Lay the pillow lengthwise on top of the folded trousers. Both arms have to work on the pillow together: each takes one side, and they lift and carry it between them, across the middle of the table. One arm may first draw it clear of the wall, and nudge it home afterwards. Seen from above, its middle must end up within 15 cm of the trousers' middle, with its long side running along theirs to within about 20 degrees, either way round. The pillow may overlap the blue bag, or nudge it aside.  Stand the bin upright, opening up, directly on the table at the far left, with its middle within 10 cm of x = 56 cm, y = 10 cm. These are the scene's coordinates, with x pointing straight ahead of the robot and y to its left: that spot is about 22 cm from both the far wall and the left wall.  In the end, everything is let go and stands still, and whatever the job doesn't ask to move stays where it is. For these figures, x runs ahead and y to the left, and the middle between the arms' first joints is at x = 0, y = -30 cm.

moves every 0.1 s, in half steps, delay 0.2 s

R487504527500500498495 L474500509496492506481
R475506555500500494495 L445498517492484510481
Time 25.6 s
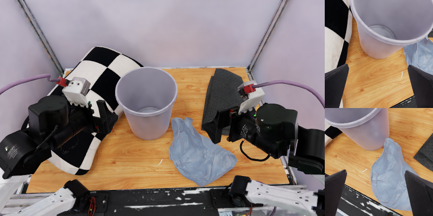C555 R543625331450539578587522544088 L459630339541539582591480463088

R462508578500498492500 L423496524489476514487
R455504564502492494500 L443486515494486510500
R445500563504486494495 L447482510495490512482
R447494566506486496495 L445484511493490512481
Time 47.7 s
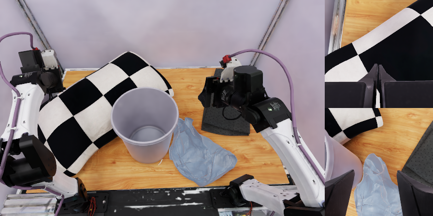C555 R543637365462548579593521532064 L397656385488569571598499517000

L476542409488500493500
L484536423490502496500
L488538425492502496500
L490542425492504494500
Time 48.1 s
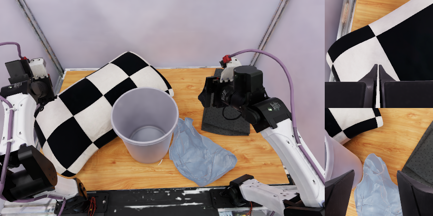C555 R543637365462548579593521532064 L391659375484570570597500522000

L484550417492502494500
L487540431494504494500
L497536444496506496500
L504532456498508496500
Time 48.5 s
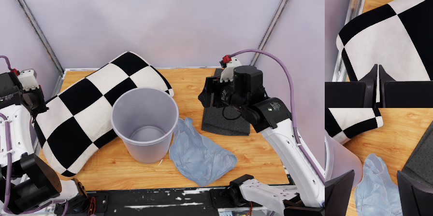C555 R543637365462548579593521532064 L386662366482572568597499526000

L504536458498508494500
L502530462498508496500
L503524470500508496500
L509522478500508496500
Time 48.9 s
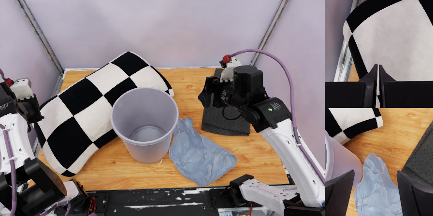C555 R543636365462548579593521532064 L382666358481572566596499528000

L511522480500508496500
L513520483500508496500
L511520480500508496500
L511520480500506496500
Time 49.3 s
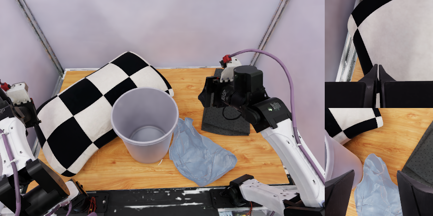C555 R543636365462548579593521532064 L380667355481572566596500528000

L513520485500506494500
L516518491500508494500
L518516495500508494500
L520516497500508494500
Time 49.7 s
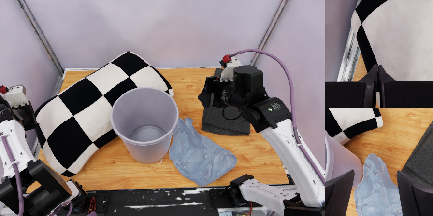C555 R543636365462548579593521532064 L379668353480572566596500529000

L520516495500508494500
L520516495500508494500
L516514495500506496500
L512506499
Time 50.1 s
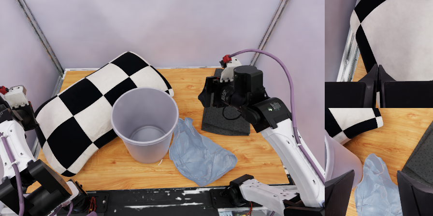C555 R543636365462548579593521532064 L380669353482572567596499527000

L506502500
hold
hold
hold
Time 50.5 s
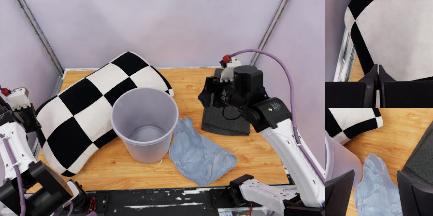C555 R543636365462548579593521532064 L382669352484572567597498525000

L500532502
L498562502
L498586504
L494588508
L492572534504504504500
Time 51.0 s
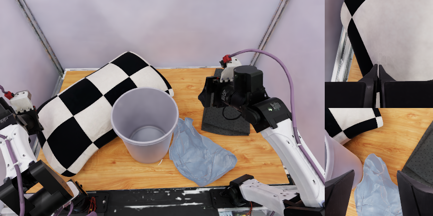C555 R543636365462548579593521532064 L382676352485573566597497525000

L506586546496506496500
L521580565488510489500
L538572578487514487500
L548568580483514481500
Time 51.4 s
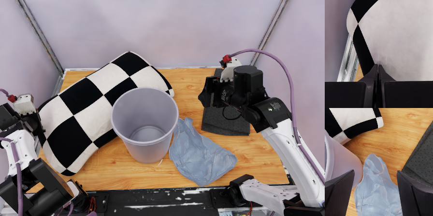C555 R543636365462548579593521532064 L377680359479565573597505524000

L557568575479514477500
L561574571473512475500
L563576567471514475500
L567578567471514475500
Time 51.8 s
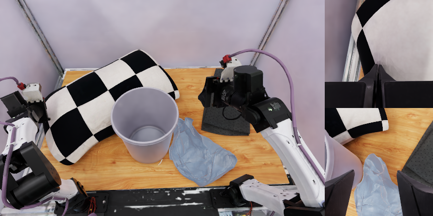C555 R543636365462548579593521532064 L378680375483562577598507516000

L567578565471514475500
L569580563471514477500
L573580564471516477500
L579580562471516479500
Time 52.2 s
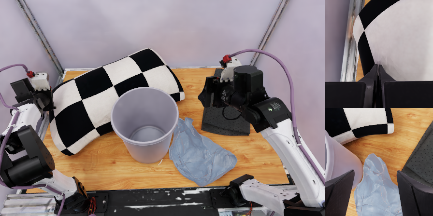C555 R543636365462548579593521532064 L381679390488562577599507510000

L583580560469516479500
L587580558469516479500
L587582558467518478500
L589582556467518480500
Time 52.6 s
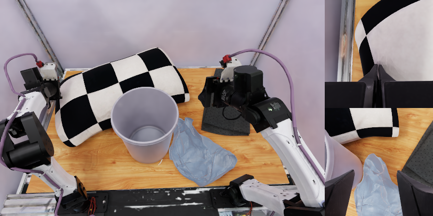C555 R543636365462548579593521532064 L386679404494562578600507502000

L589582556467518480500
L604582545467520482500
L614582535467522482500
L625582516467520482500
